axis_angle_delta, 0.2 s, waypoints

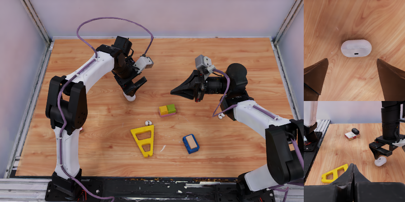R 285 -51 245, -1 100 3, 100 1 -1, 0. L 420 131 73, 20 -30 -93, -86 -51 -2, 86. Camera -160 -5 943, 50 3 -86, 2 -100 -3

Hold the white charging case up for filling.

right position: 0.1 0.0 -0.1; rotation: -0.01 0.45 -0.89 0.9
left position: -0.5 0.1 -1.3; rotation: 0.39 0.91 -0.13 2.8; gripper: 8.5
